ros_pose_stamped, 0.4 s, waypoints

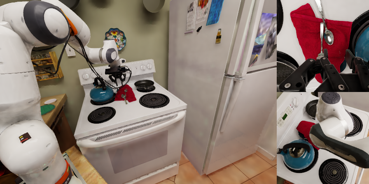R 589 258 136, 16 11 -98, -65 76 -2, 39. Camera 39 -435 462, 67 60 -43, 64 -77 -9
pose: {position: {x: 0.5887, y: 0.2580, z: 0.1365}, orientation: {x: -0.343, y: 0.934, z: 0.024, w: 0.095}}
gripper: {position: 0.0392}

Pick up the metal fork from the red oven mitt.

pose: {position: {x: 0.6434, y: 0.2650, z: 0.1138}, orientation: {x: -0.334, y: 0.940, z: 0.020, w: 0.064}}
gripper: {position: 0.0396}
